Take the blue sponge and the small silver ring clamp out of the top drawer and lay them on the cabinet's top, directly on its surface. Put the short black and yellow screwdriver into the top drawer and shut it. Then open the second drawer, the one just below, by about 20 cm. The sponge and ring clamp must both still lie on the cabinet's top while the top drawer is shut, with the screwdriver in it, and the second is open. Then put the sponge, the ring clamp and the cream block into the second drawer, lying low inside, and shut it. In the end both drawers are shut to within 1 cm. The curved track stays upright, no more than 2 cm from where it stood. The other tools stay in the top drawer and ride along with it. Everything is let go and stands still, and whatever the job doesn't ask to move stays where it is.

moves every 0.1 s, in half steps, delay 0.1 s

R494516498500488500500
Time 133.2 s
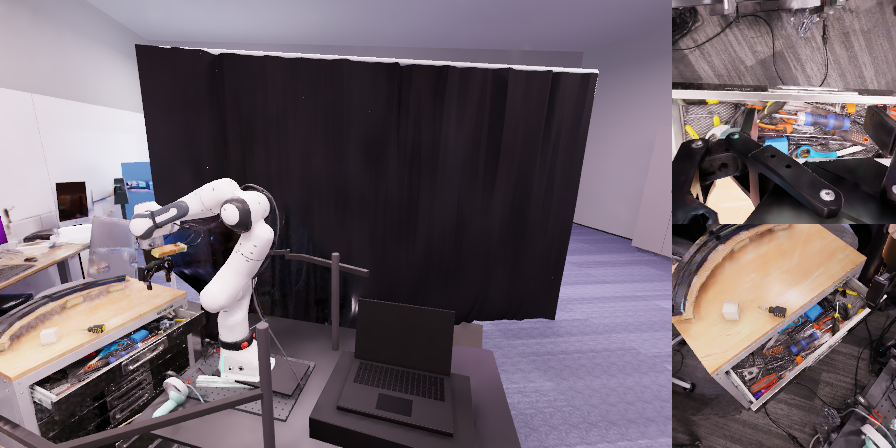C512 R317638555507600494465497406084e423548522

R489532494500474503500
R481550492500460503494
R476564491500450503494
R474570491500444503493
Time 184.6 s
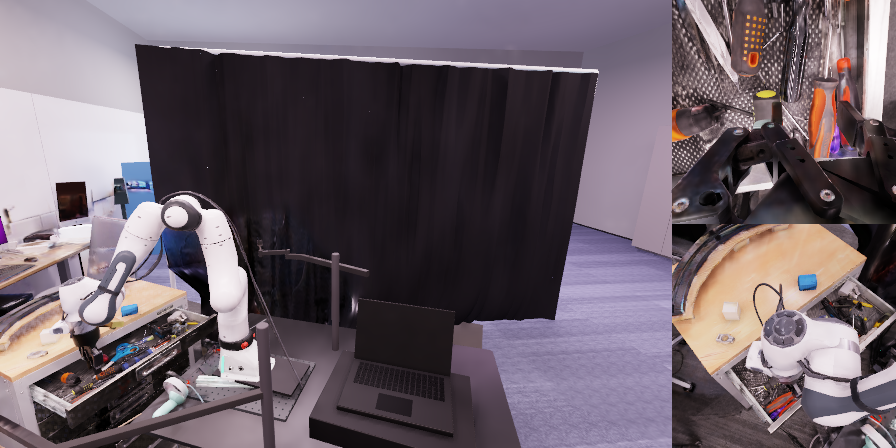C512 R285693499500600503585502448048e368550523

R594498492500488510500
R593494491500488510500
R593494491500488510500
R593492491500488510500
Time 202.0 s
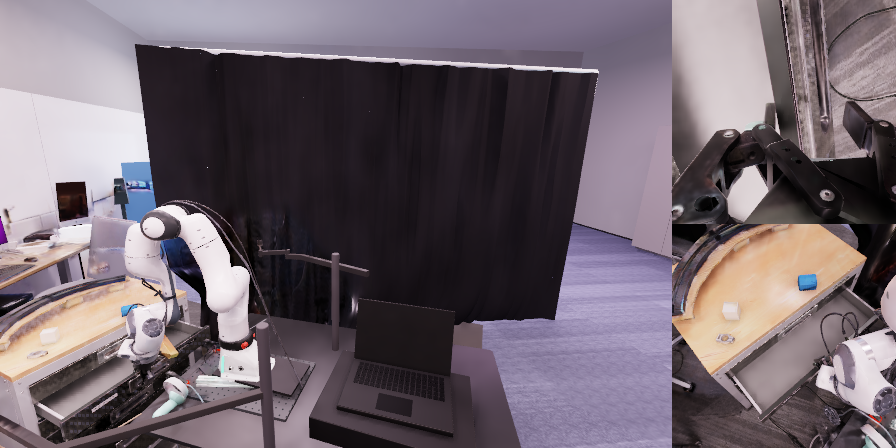C512 R299724529455584530570554453056e349560527

R543528473495500491500
R539526475495500491500
R537526476495500491500
R536526478495500491500
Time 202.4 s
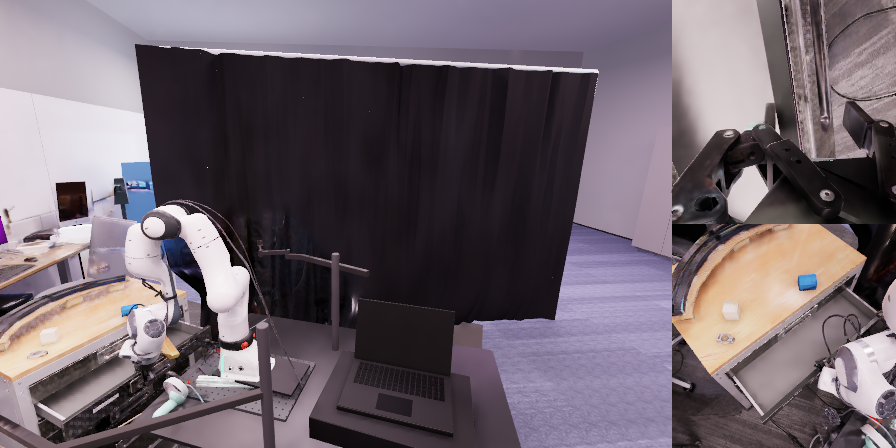C512 R300724528455584530570554453056e351559527

R536526478495500491500
R536526478495500491500
R536526478495500491500
R530492476495500491500
R525456476495500491500
R507426469494500488500
R487402466496498486500
R465400464497498487500
R455408463497496487500
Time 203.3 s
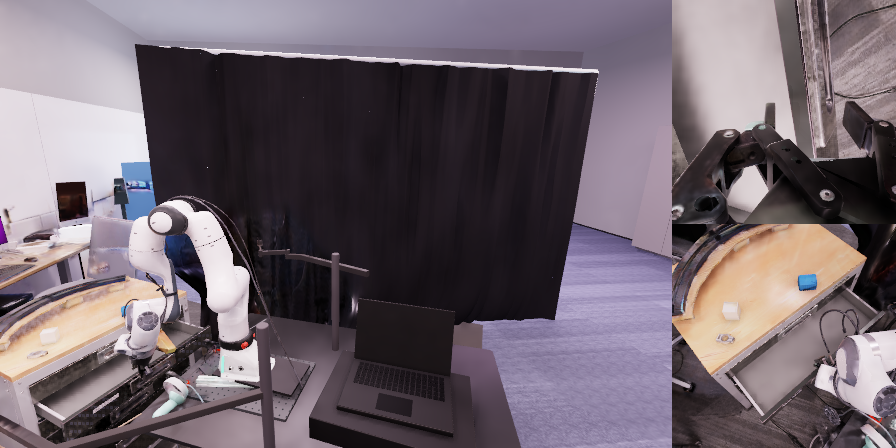C512 R298714525460587529572550452056e358555527

R455422461497496487500
R456432459496496486500
R452438458496496486500
R446438456494494488500
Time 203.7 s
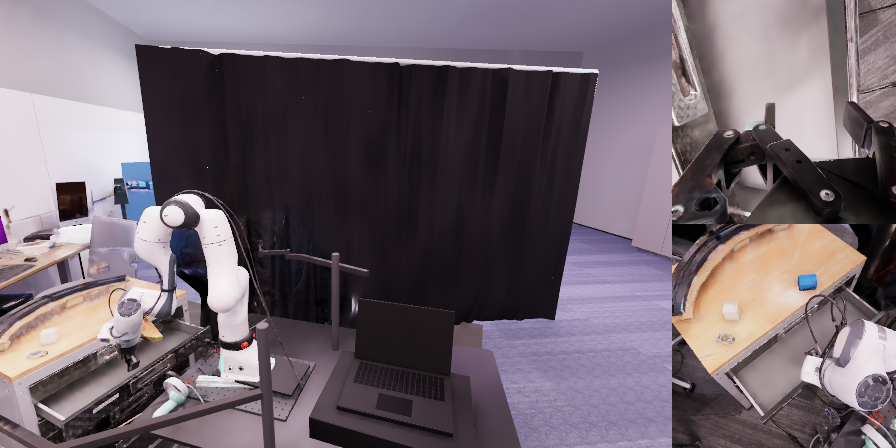C512 R291702522464588530574547451056e367550527

R440438456493496487500
R437438454493496487500
R433440456492500488500
R430442459492504488500
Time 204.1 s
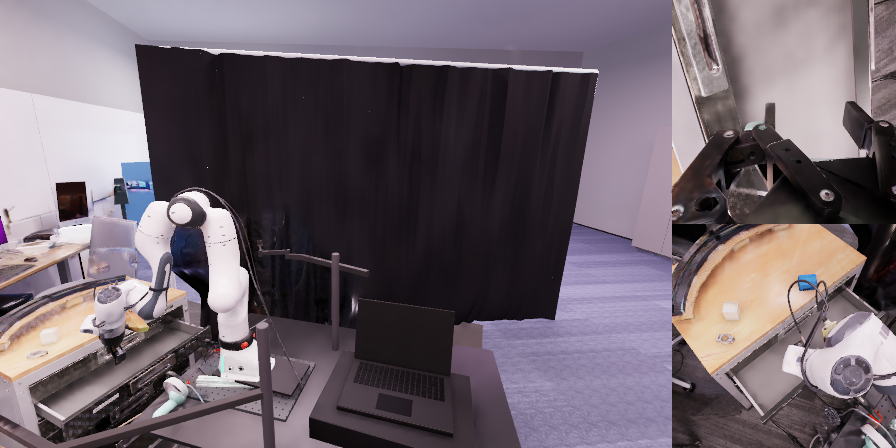C512 R282692518470591528576541449056e372548527

R428446462489510488500
R425448462487516487500
R424452464486520489500
R419454463484522487500
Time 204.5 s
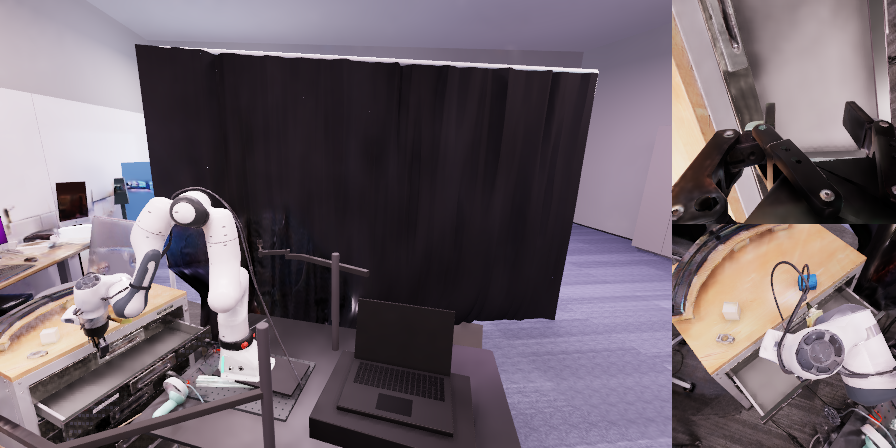C512 R272682515476594525573535441056e373548526

R417458463483522486500
R412464462480524486500
R408468461479524485500
R404474463479526485500
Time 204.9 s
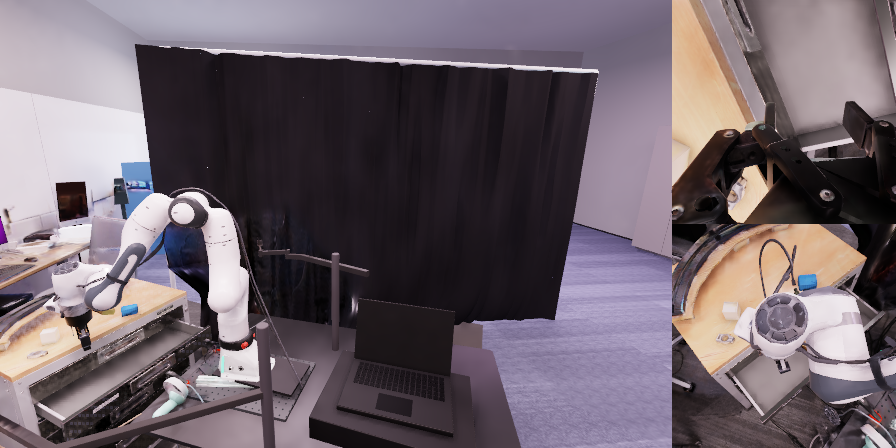C512 R263673512483596522565527429056e370549525

R400480465479526485500
R395486464477528487500
R391496466477530487500
R387504467476534488500
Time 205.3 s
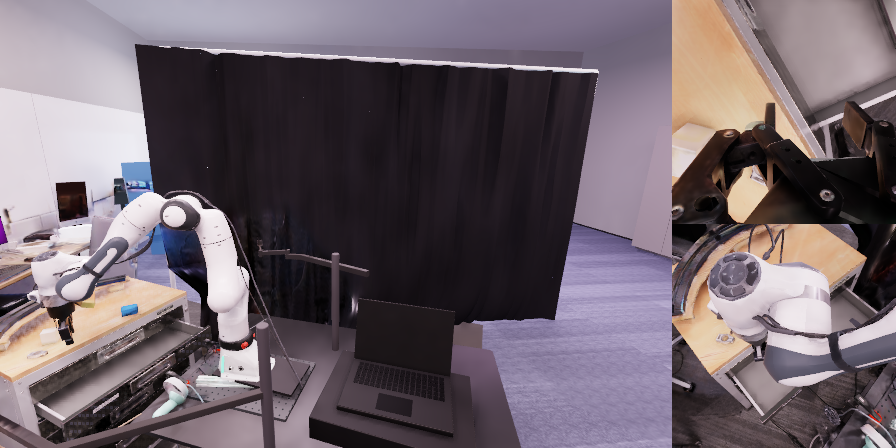C512 R251667510490598516554519418056e362552525

R386510469476536488495
R387512470478536489495
R393514470479534491500
R399514472479532491500
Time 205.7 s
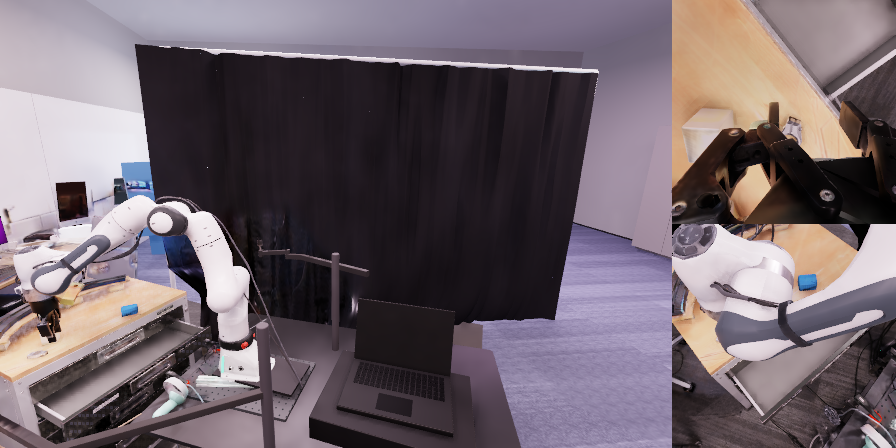C512 R238665509495599509539510409051e352558526

R425516472484522492500
R432524476485518493500
R439530474487518494500
R451528475488514496500
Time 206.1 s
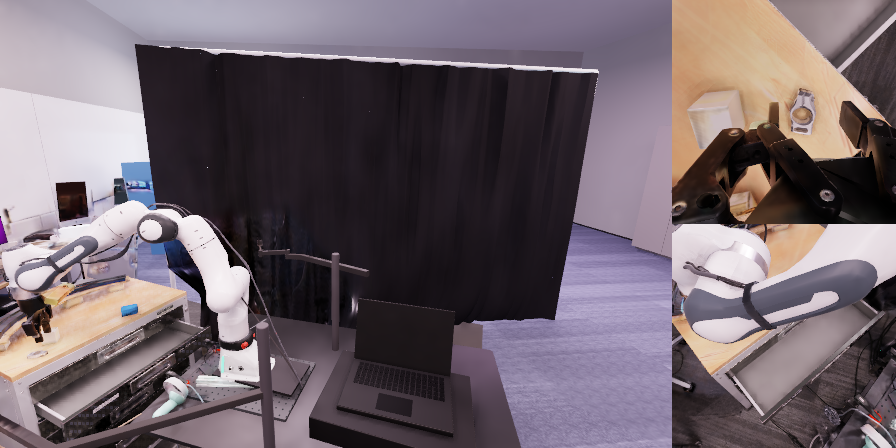C512 R230666509498600505530506405051e344564526

R461534478488510496500
R471538479490506497500
R477538481491504498500
R480534481491504498500
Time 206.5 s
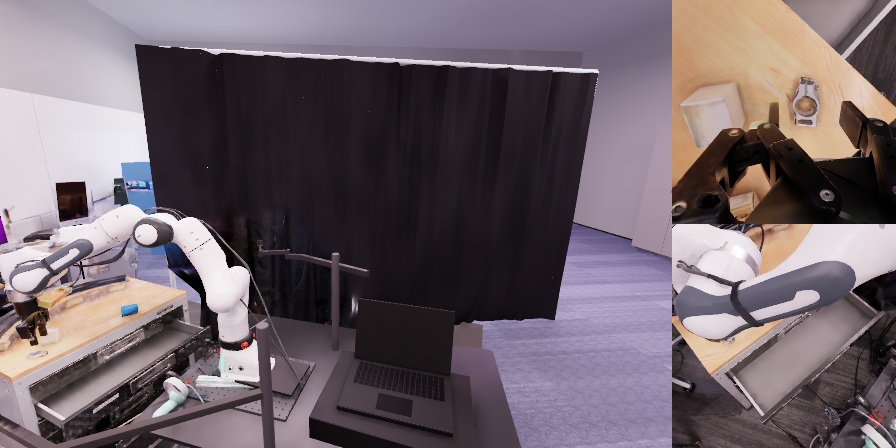C512 R228669508500600504526504404051e341568526

R480532481491502498500
R480532481493502499500
R480534481492502501500
R480534481492502501500
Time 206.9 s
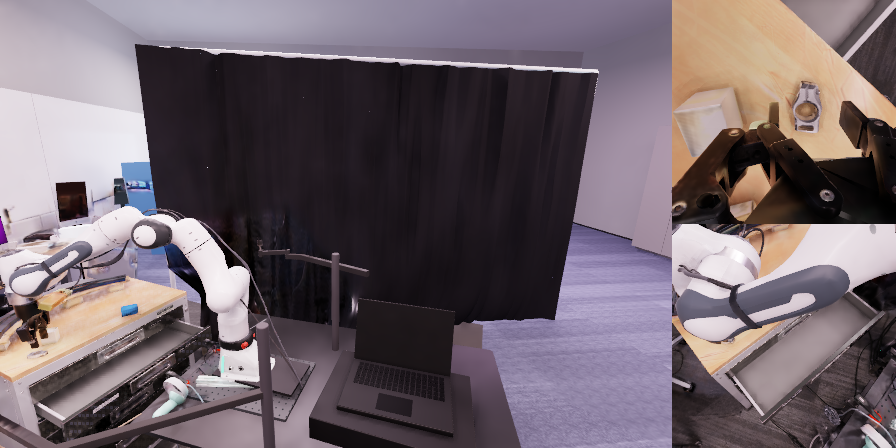C512 R228671508501600504526503404051e340569526

R477530481492502501500
R477524481493502502500
R477520481493502502500
R477518481492502504500
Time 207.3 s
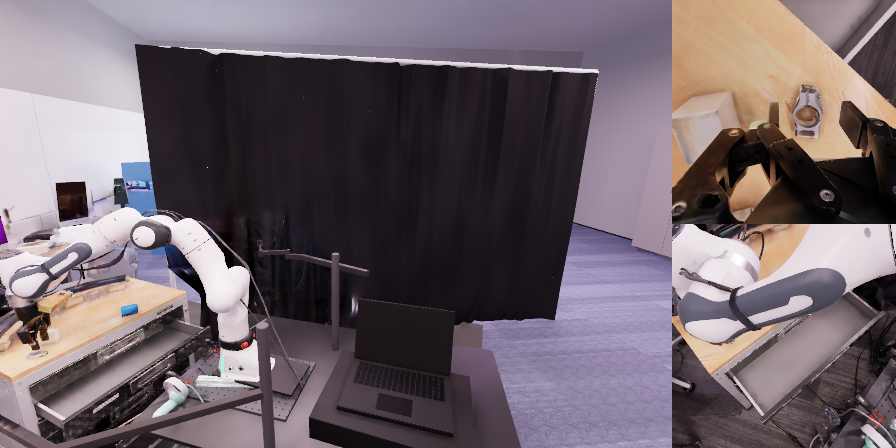C512 R228673508502600504526503404051e339569526

R477518481492502504500
R477518481493502502500
R481516485494502501500
R483512489
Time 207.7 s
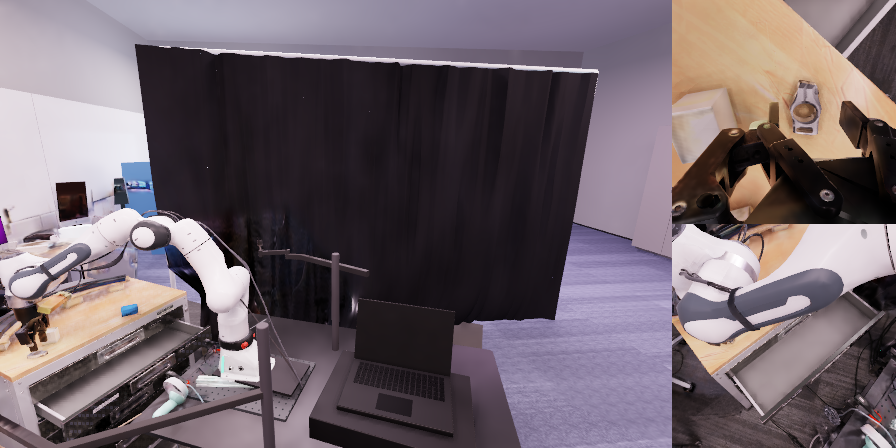C512 R226674507501600501525501403051e338570526

R489506491
R494502495
hold
R503496500
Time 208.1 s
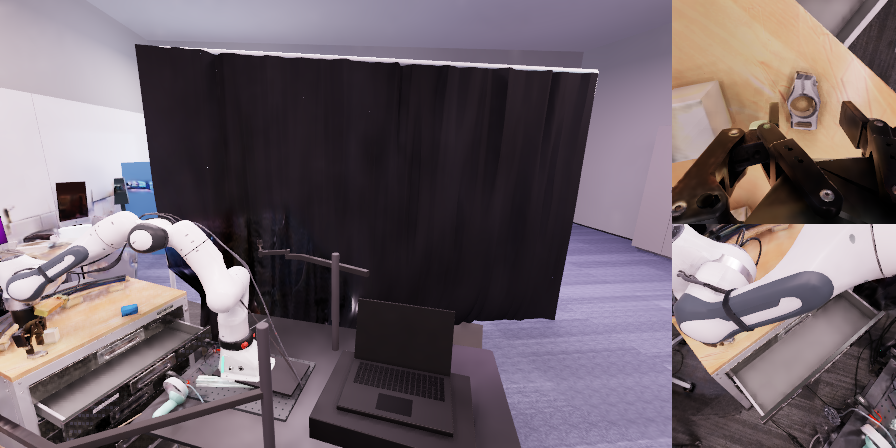C512 R224676506500600500524500403051e337572526

R504496501
R506496502
R505498504
R506498502
R506498502
R506498502
R506498502
R507498501
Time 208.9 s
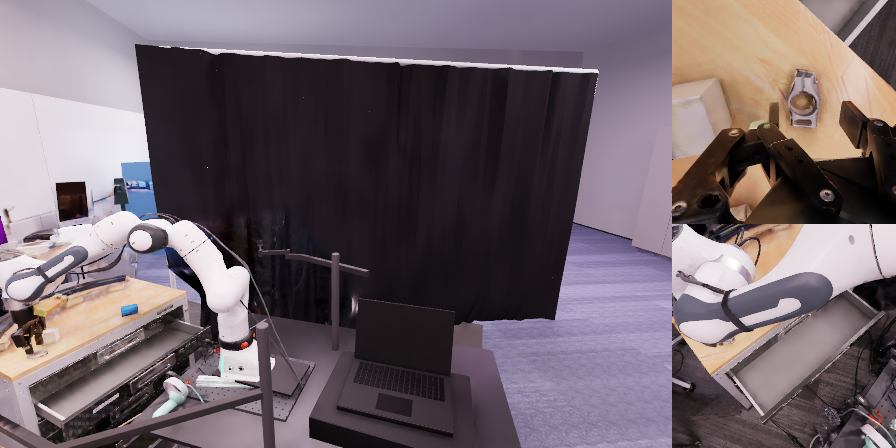C512 R224675506500600500525500403051e337572526

R507498501
R507498501
R507498501
R507498501
R507498501
R504498501
hold
R502506501500508500500
R499512502500518500500
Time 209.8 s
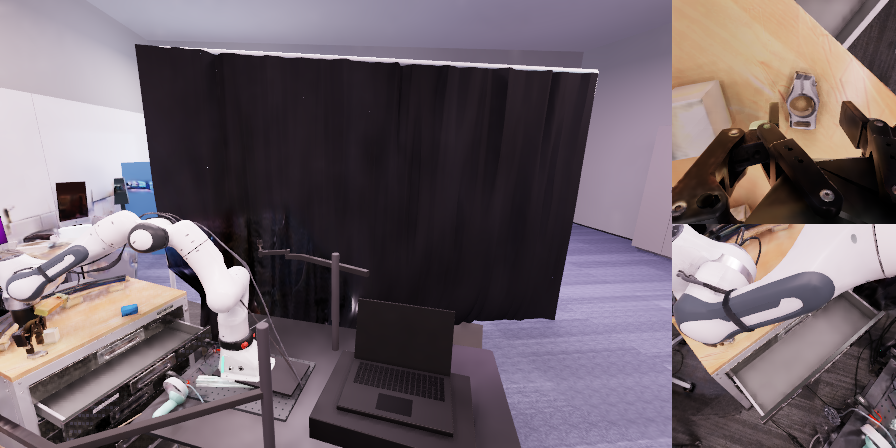C512 R225675506501600500525500403051e337572526

R499522502500518500500
R496526499502514501500
R493528496500510503500
R488526496500508503500
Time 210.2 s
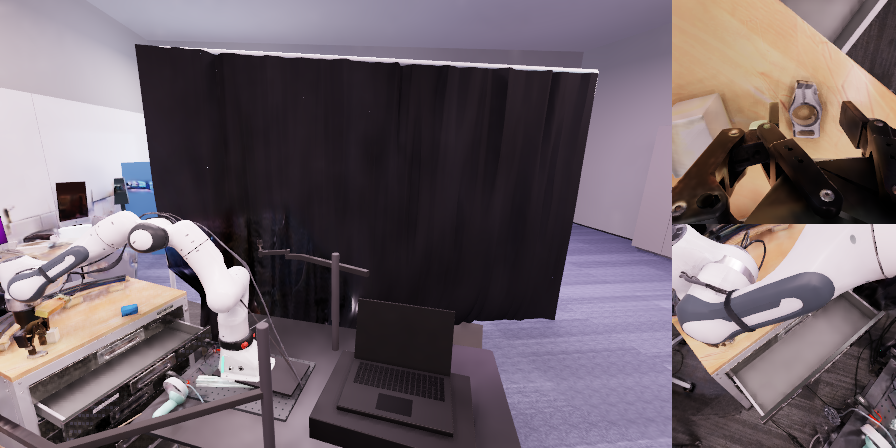C512 R227677506502600500519500402051e337572526

R484528495499506504500
R481530495501506506500
R481532495501506506500
R481532495501504506500
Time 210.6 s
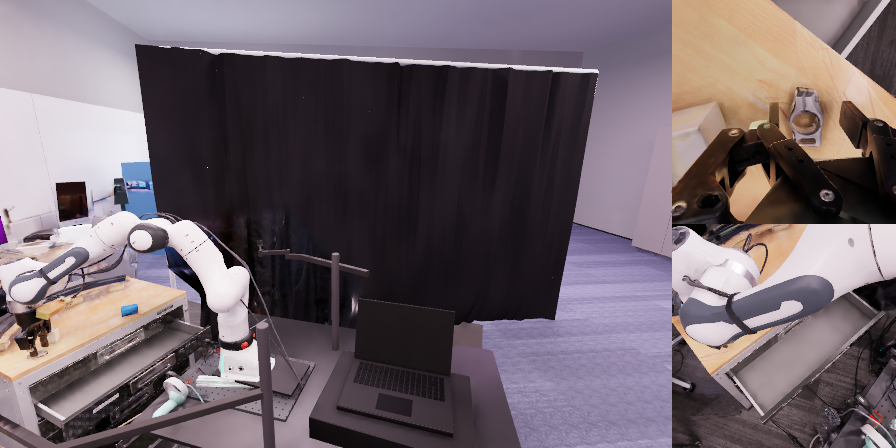C512 R227679507503600500519500402051e337572526

R478528495501504506500
R478522495501504506500
R478516495501504506500
R478514495501504506500
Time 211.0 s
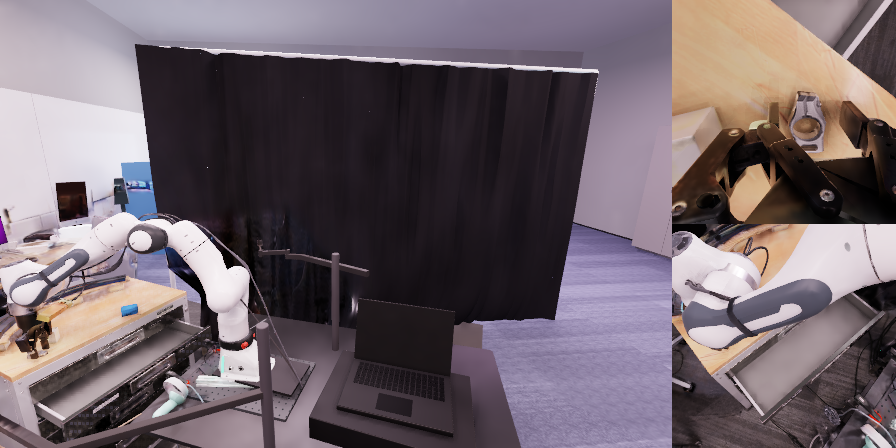C512 R227681507502600500519500402051e336573525

R478514495501504506460
R478514495501504506460
R483514496500504503460
R486510499500502503463
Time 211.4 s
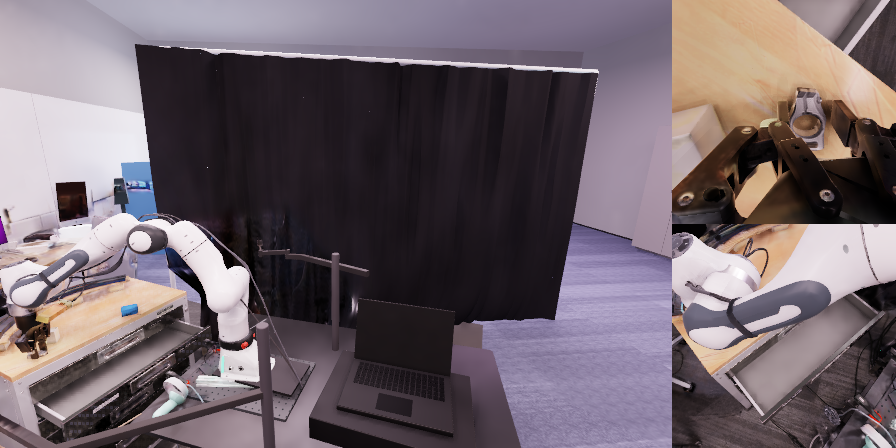C512 R226682506501600500517500402028e336573525

R487504500502502501472
R490504500502500501473
R494504501500500500473
R496504502
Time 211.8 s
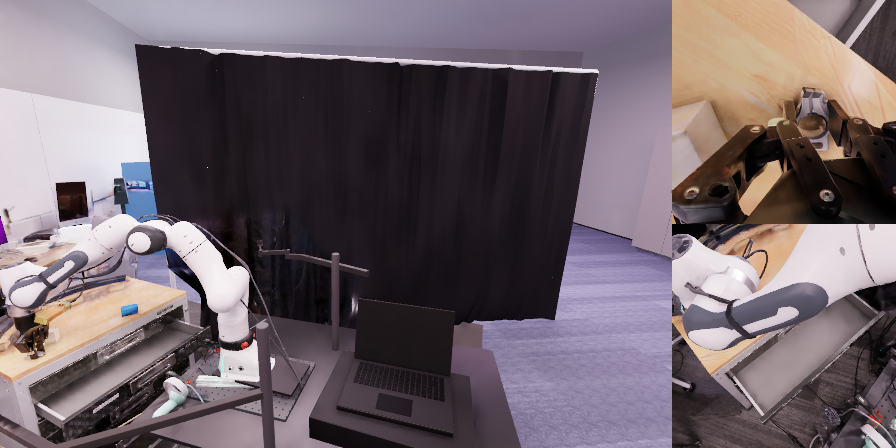C512 R225682506500600500516500401028e335574525

R499504502
R500504503
R503504503
R503504503
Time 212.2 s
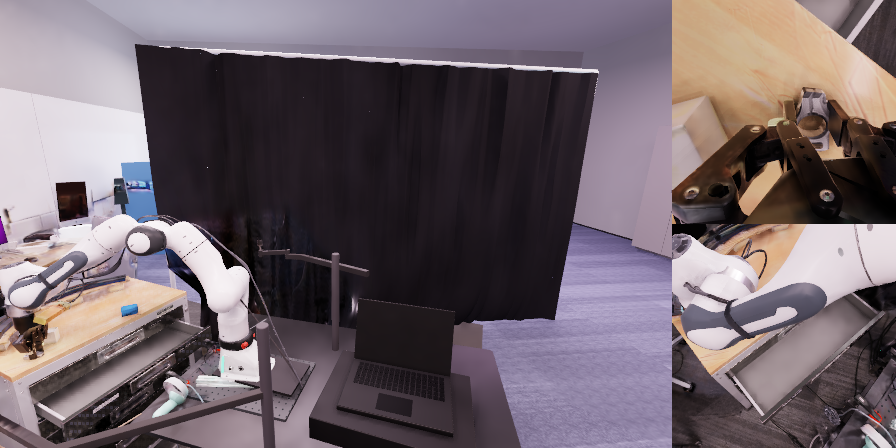C512 R224682506500600500516500401027e336574525

R503504503
R503504503
R503504503
R503504503
R503504503
R503504503
R503504503
R509474502
R514442501
R543438501501504498490
R574438498501506498490
R605450495501508498490
R626460494500510497490
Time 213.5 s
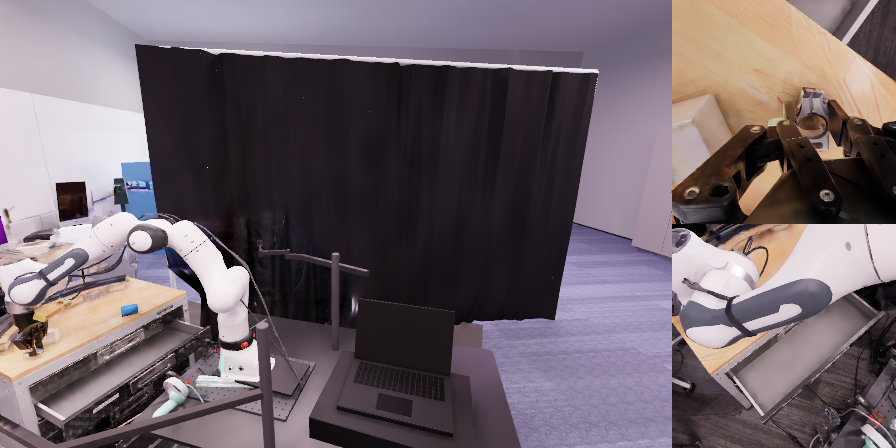C512 R227678506500600500514500401027e339570525

R636468492498510499490
R638472492498510499490
R638480492497512500490
R637488490497512500490
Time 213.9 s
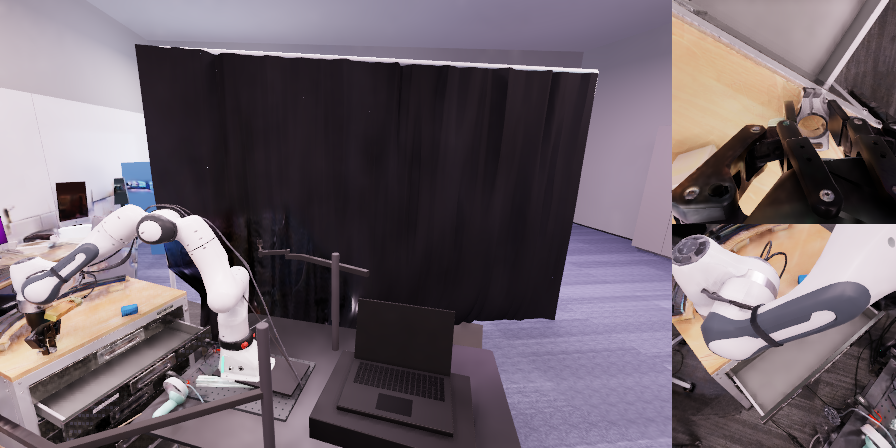C512 R242677505501600502509502400027e347562525

R626510491497514503490
R616528491497514503490
R596548493496514502490
R579562495496512502490
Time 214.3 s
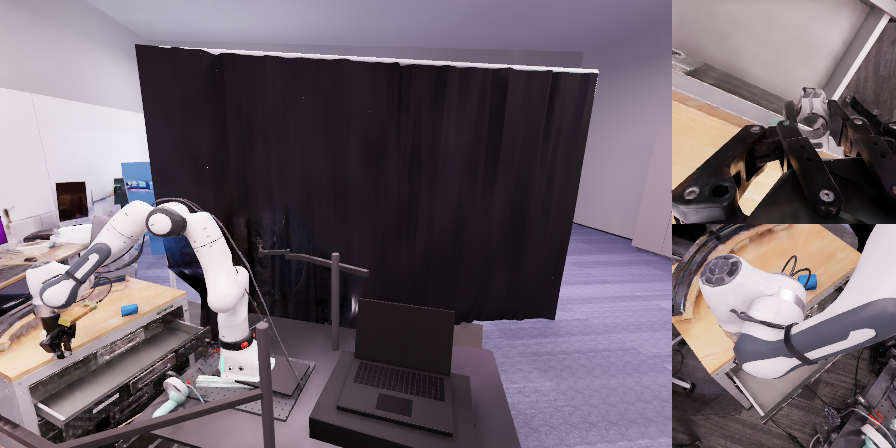C512 R255683504501600502503502400027e353557525

R562570496496512502490
R549574496497512500490
R539580496499512502490
R534584497499512502490
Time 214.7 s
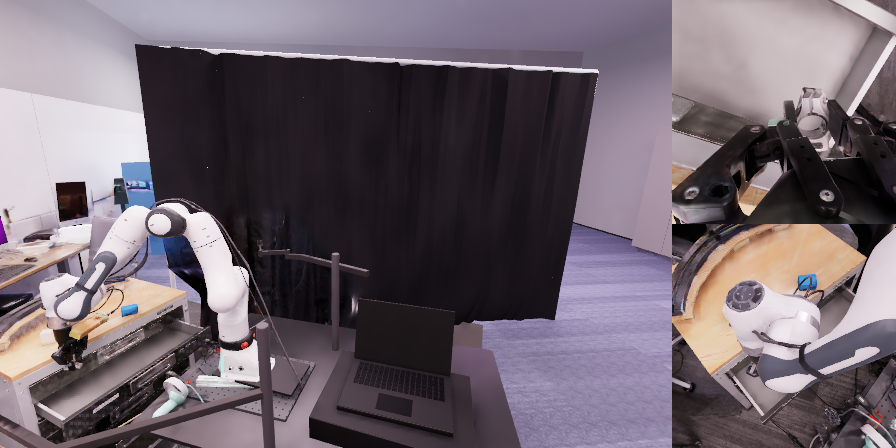C512 R261695503501600500497500400027e352559524

R530586498499510502490
R526586500502506501490
R519584502
R513582503
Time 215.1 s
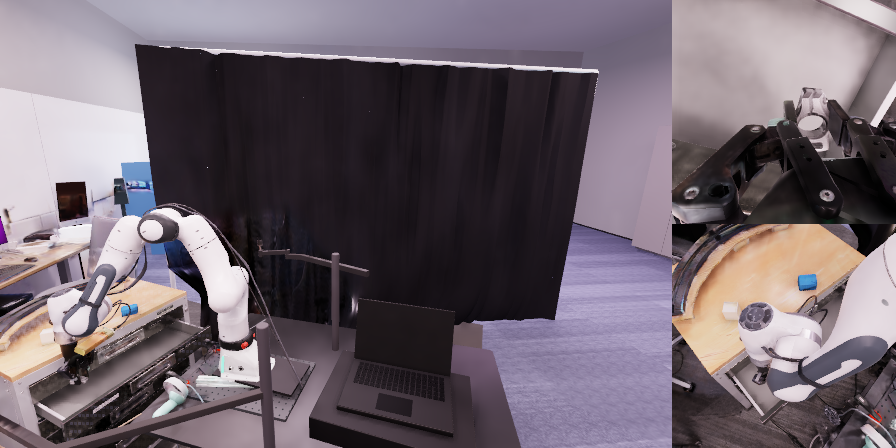C512 R264710503501600500493500400027e345564523

R510576500
R506570502
R502542501
R497534500
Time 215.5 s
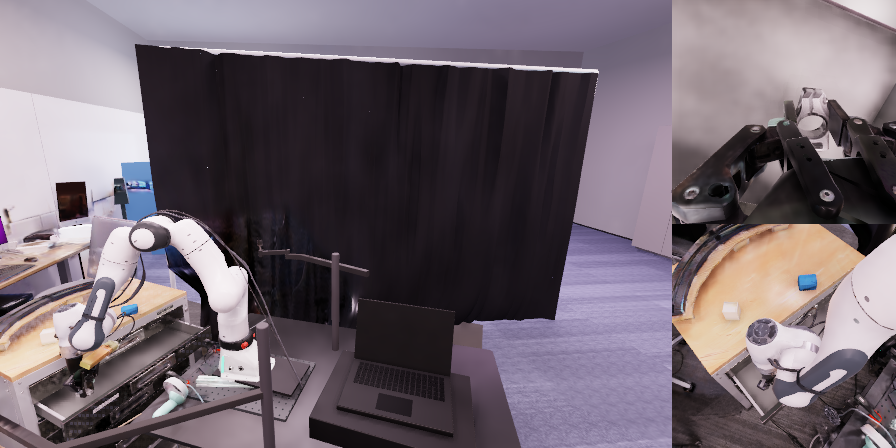C512 R266723503501600500493500400027e339570522

R496528499
R496520499
R498520499
R498518499
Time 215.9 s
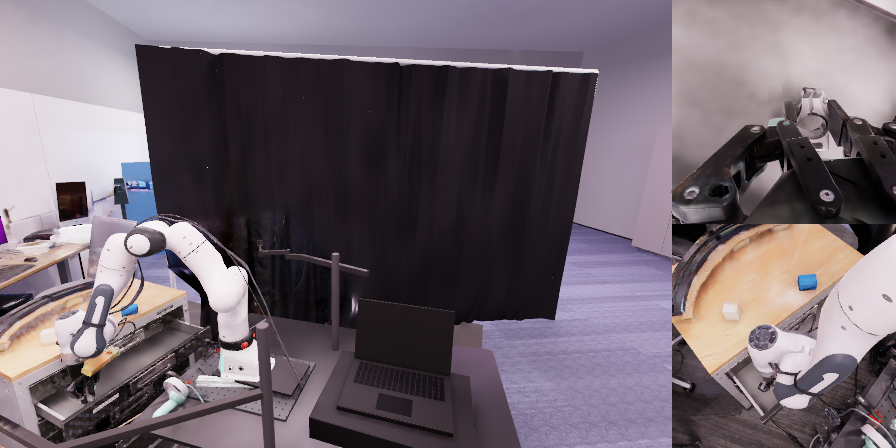C512 R265728503501600500493500400027e335574521

R500516500
R500510500
R499508502
R497506500
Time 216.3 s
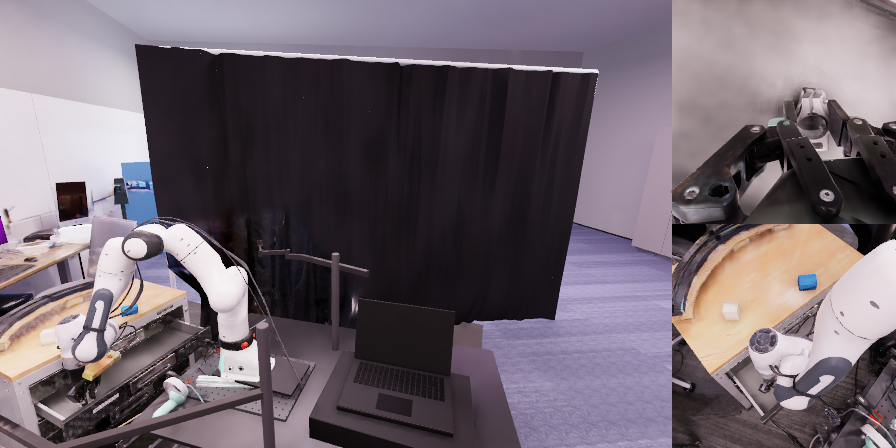C512 R266732503501600500493500400027e333577521

R498506499
R498506499
hold
R500496500
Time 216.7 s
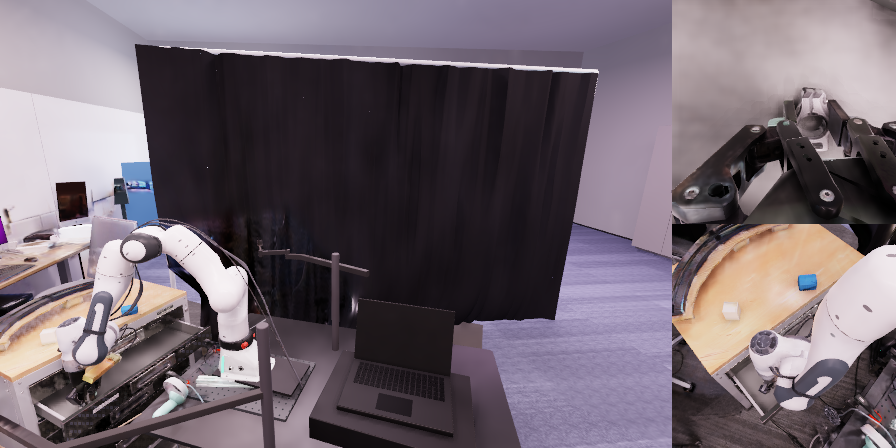C512 R265734503501600500493500400027e332578521

R500496500
R500496500
R500496500500500503516
R500496500500500503516
R502496501500500500516
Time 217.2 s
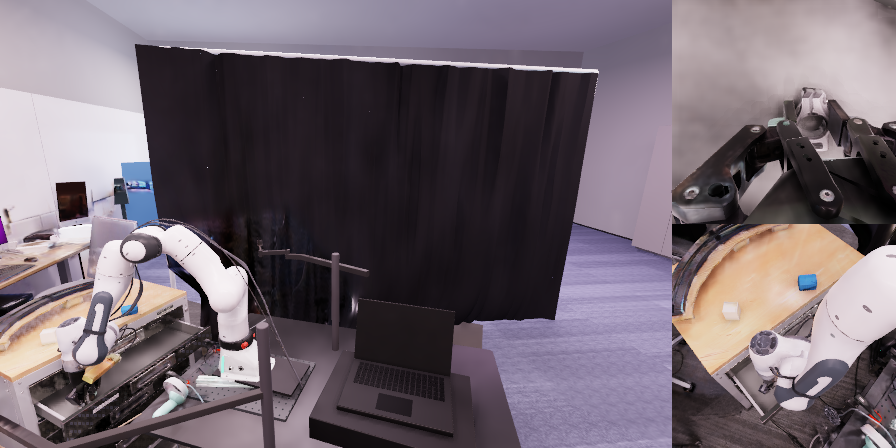C512 R265734503500600500493500400035e332578521

R503494503500500500508
R502492501
R502492501
R503492500
R502492501
R503492500
R503492500
R503494500
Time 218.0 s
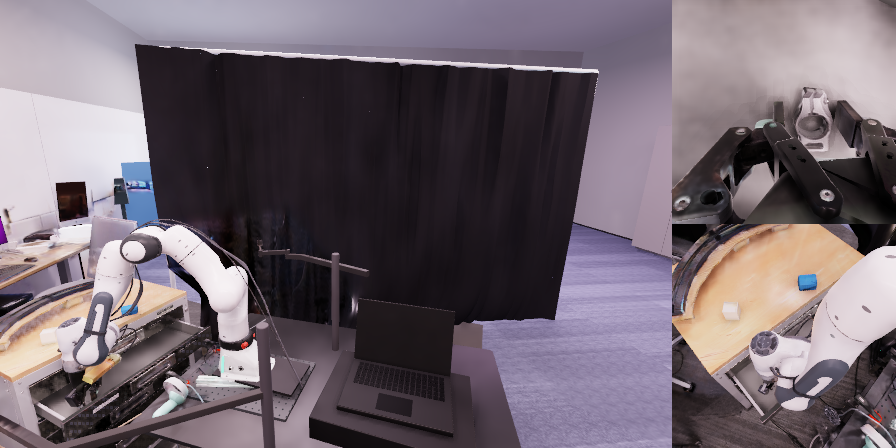C512 R265734503500600500493500400044e332578521

R504494501
R504496501
R507498501
R507500501
